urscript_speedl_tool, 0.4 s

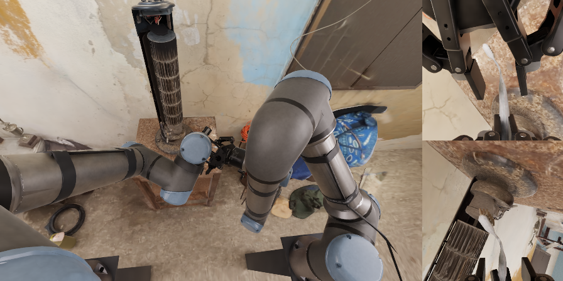R 39 659 396, -81 29 51, -40 37 -84, 40. L 1 642 408, 2 81 58, -55 49 -67, 10. Camera 1303, 6 84 54, 100 -7 0

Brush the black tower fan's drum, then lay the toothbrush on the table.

speedl(in_tool([-0.041, -0.072, -0.175, -0.18, 0.12, -0.36]), a=5) # right
rq_move(140) # right
speedl(in_tool([-0.091, 0.015, -0.043, 0.46, -0.17, -0.32]), a=5) # left
rq_move(254) # left
